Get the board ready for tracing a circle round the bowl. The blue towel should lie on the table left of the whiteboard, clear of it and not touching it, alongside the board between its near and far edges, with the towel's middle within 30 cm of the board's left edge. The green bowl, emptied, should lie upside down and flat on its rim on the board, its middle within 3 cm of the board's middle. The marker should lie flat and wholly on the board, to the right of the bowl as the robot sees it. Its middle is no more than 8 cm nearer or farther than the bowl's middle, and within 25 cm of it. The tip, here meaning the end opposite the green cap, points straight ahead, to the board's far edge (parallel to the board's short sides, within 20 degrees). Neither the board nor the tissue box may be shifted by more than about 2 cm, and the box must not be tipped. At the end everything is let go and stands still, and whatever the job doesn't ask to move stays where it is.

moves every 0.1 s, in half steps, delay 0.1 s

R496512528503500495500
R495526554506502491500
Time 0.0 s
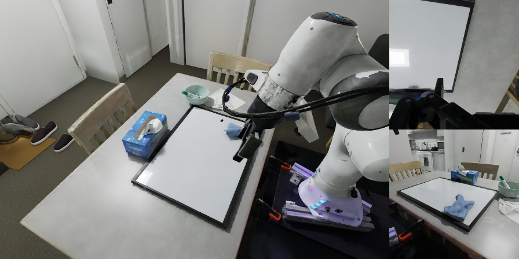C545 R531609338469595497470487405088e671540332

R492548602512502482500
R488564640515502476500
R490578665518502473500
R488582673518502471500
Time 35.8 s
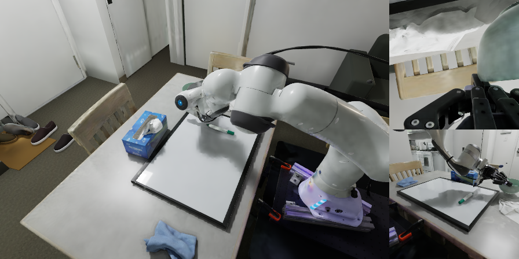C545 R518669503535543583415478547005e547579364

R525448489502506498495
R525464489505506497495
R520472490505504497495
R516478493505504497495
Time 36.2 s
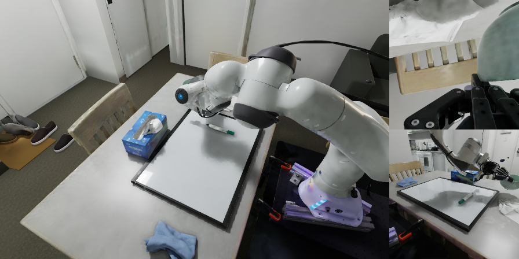C545 R520666502536543583415478548005e548575363

R509484498
R504488503
R499492506
R497496505
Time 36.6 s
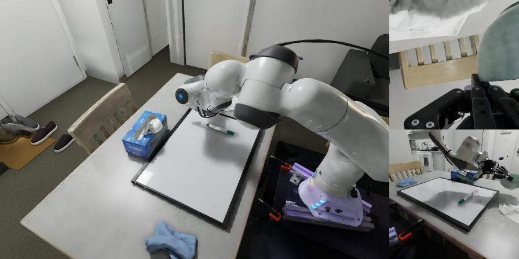C545 R521664501538542583416478550005e548574362

R497498505
R497500505
R497502505
R497502504
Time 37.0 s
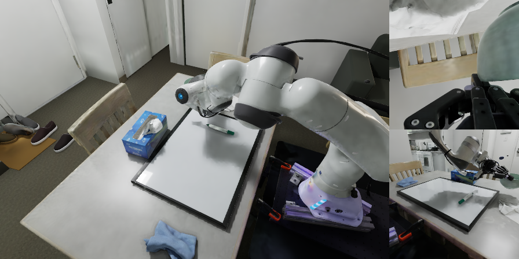C545 R522664501538541583416478549005e548574362

R497502504
R497502504
R497502504
R497502504
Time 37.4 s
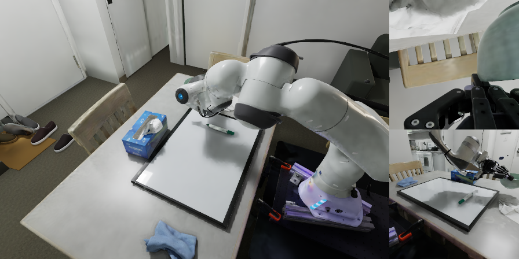C545 R521663501538541583416477549005e548574362

R497502504
R495502503
R496504501
R498504500
R498506500
R500504500
hold
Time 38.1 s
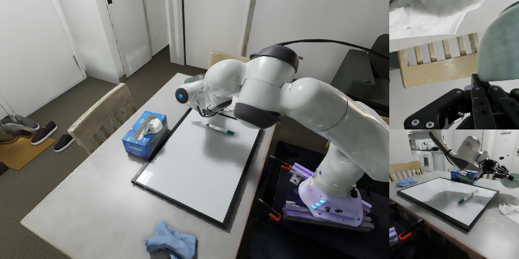C545 R521664501537542583416478549005e548574362

hold
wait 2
R493488484495494483495
R488476469491490465495
R482462447485484444495
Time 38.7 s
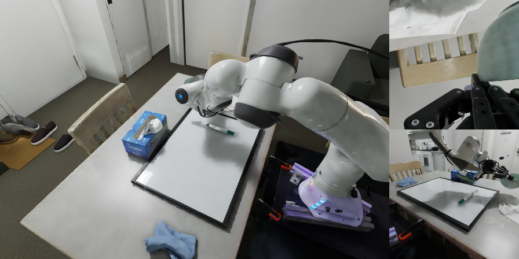C545 R521663501538540583414483548005e548574361

R478448428479480431495
R476440416475478422495
R477438410471478419495
R483442409469480418495
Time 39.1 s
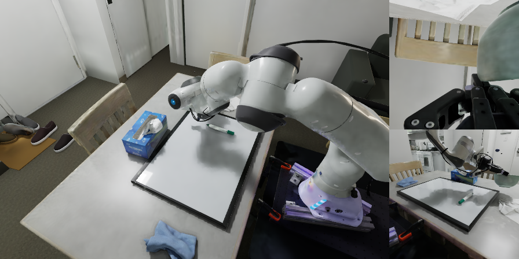C545 R515656492543532585410518539005e548572357

R490448408470480416495
R494456409468480416495
R494462407468480416495
R494468405468480416495
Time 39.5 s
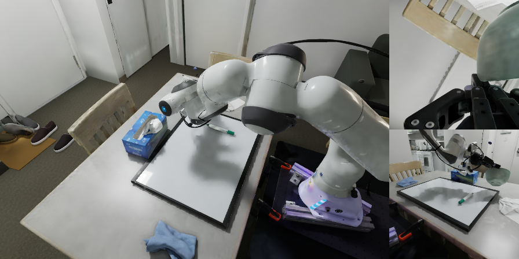C545 R511649481545523586422557526005e549568351

R495470403468480414495
R495476403468480414495
R495480401468480414495
R495488401468480414495
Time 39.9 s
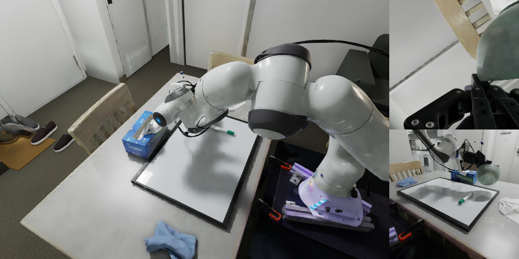C545 R506645469544515589450586510005e550565345

R495492401468480414495
R496500399471480413495
R496504399471478413495
R496514397471478413495
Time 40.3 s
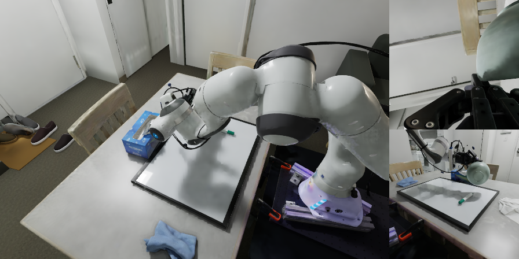C545 R501644455539508592489599495005e552564339

R496522397471480413495
R494530395471480413495
R494536395471480413495
R492540394473480411495
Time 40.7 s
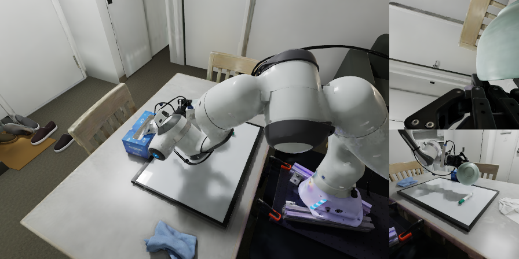C545 R496649440531506595531594484005e553563334

R494542397473480411495
R494546399474480413495
R493548403476480414495
R496562416479484422495
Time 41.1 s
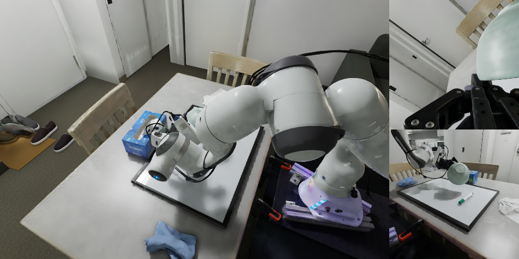C545 R490656425522507597567571480005e553564330

R500576427482486429495
R509586455488490449495
R513594478495496464495
R513592496498500479495
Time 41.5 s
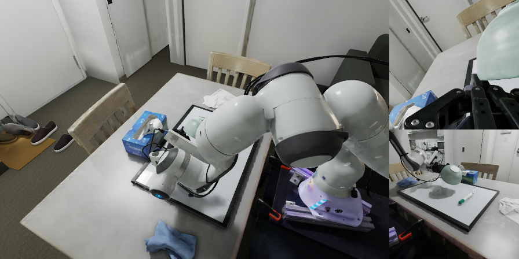C545 R489666415517509598584551481005e552568327

R511592504499502485495
R511580508498504489495
R513568507497504493495
R513548505497504495495
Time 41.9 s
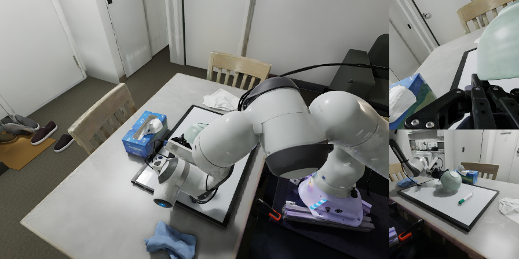C545 R489676415516507599587547483005e549574327

R514534503496506497495
R516524501496506497495
R518522502496506497495
R520520502496506497495
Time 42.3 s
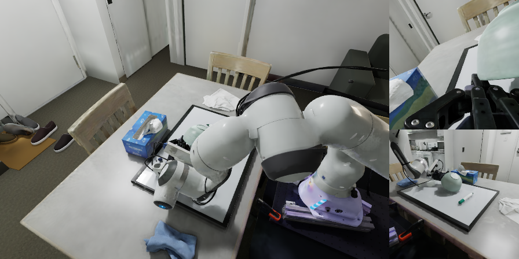C545 R488678415515507599587547483005e547577327

R522520502496506497495
R518518502496504497495
R512514502
R506508501
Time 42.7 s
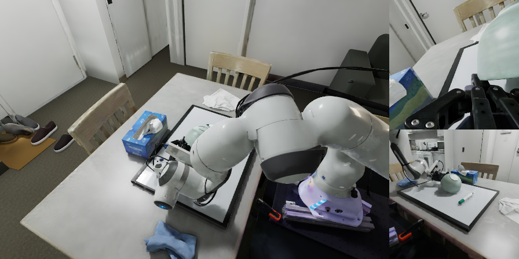C545 R490680415518508598587546481005e547578327

hold
hold
hold
hold
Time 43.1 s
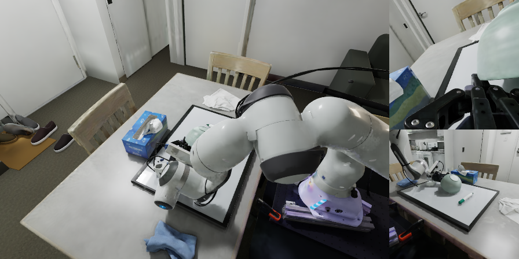C545 R490680415518508598587545480005e547578327

hold
hold
hold
R500498498500500500522
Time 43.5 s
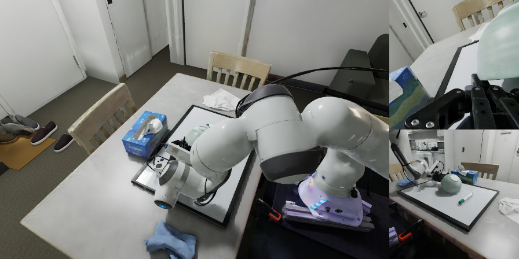C545 R490680415518508598587545480005e547578327

R500498498500500500522
R500498498500500500520
R502496500500500500511
R502496500
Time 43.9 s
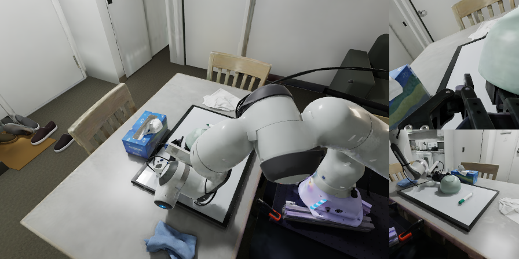C545 R490681415518509598587545480027e547578327

R504496501
R502496500
R502496500
R502496500
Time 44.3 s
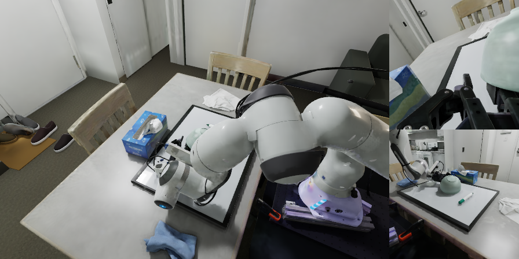C545 R490681415518509598587545480027e547578327

R502496498
R500496498
R500496498
R501504496492500500512
R499510494486500499512
R498518487478500500517
R499522484474500499508
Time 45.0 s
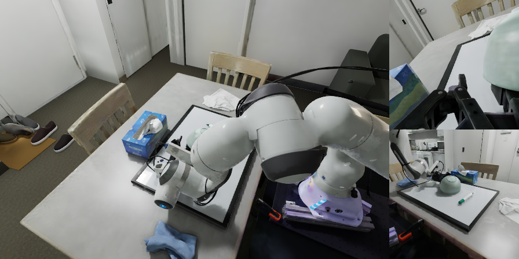C545 R490682414517514598587544479043e548576327

R500524480474502499509
R501522474476502497500
R500518469480502498500
R497516465484502497500
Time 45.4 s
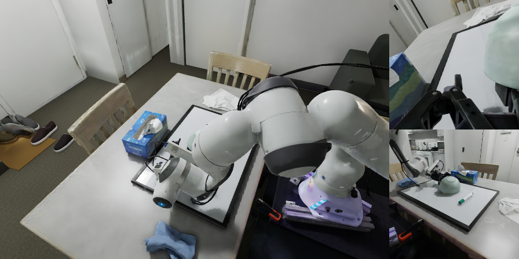C545 R489684411517522596587542475048e549573328

R495512462488502498500
R496510460490500498500
R493502456492500498500
R492492449495502497500
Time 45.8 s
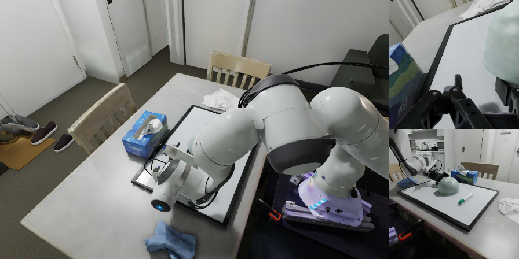C545 R488685405516526595587541474048e550571327

R492466439495502497500
R491442431495502495500
R491400433484498491508
R494370438470496486508
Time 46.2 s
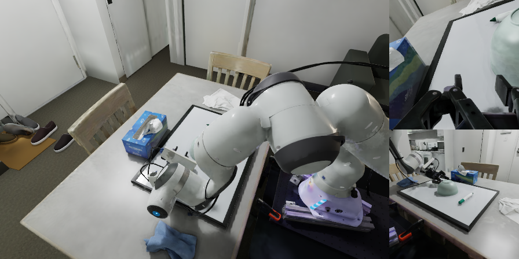C545 R486680396515530594588539473050e553565327

R502342451457492481515
R510324461447490479509
R516342473447490481512
R518370479450490484505
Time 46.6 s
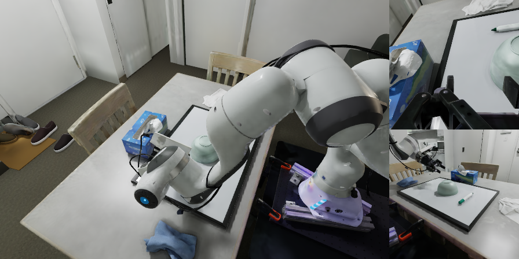C545 R484654389515550586592524470068e566547332

R517424487465492489500
R512472492481494494500
R507504493491496496500
R501520494496496497500
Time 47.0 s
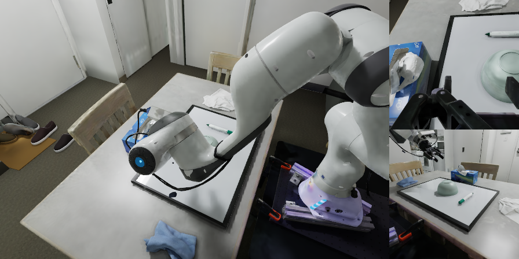C545 R486645388515558580594518470071e575538337

R496520497
R494514501
R491508504
R491504506
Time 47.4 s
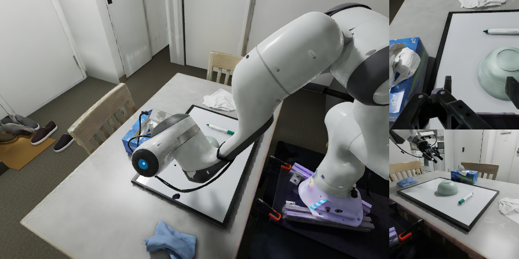C545 R487647387514559580594517470071e575538337

R491502504
R491502502
R492500500
R492498500
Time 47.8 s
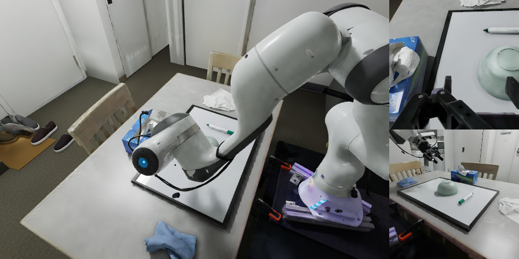C545 R486647387514559579594517470071e575538338

R491496502
R493496503
R497496504
R499496504
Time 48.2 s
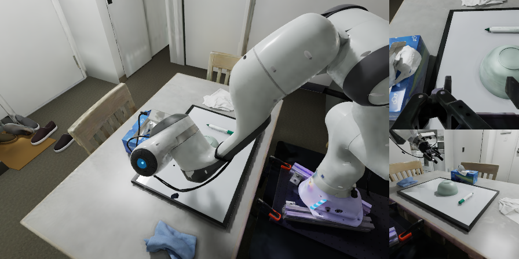C545 R485647387514559579594517471071e574538337

R502498502
R504498503
R504498503
R504498501
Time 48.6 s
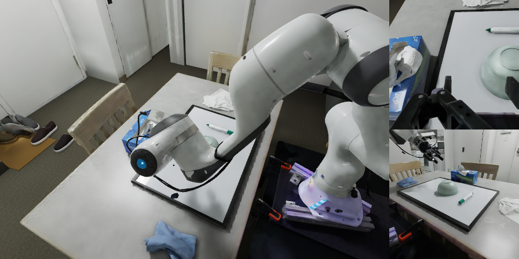C545 R485647388514559580594517471071e574538337

R504498501
R504498501
R504498501
hold
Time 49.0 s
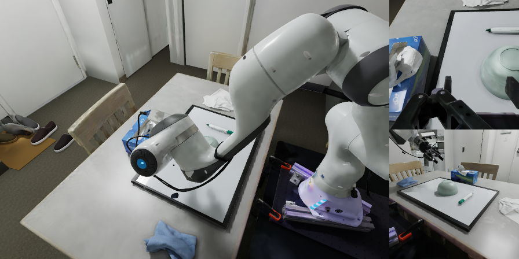C545 R485647388514559580594517471071e574538337

hold
hold
hold
hold
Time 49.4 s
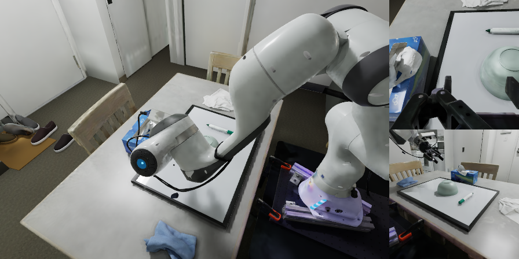C545 R485647388514558580594517471071e574538337

hold
hold
hold
hold
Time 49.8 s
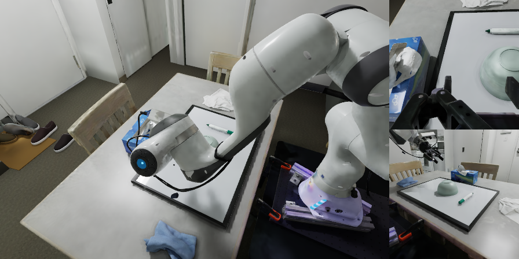C545 R485647388514558580594517471071e574538337

done
